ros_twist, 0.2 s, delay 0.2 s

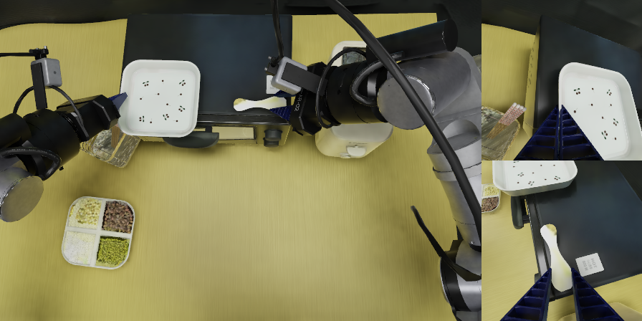R 526 -33 225, 21 66 -72, 96 -28 2, 28. L 541 263 232, 70 -33 -64, -3 -90 42, 4. Camera 302 3 844, 18 5 -98, 1 -100 -5

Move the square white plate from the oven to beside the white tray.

right_twist: {linear: {x: 0.000, y: 0.000, z: 0.000}, angular: {x: 0.00, y: 0.00, z: 0.00}}
right_gripper: {position: 0.000}
left_twist: {linear: {x: -0.145, y: -0.002, z: 0.000}, angular: {x: -0.01, y: 0.01, z: -0.29}}
left_gripper: {position: 0.000}
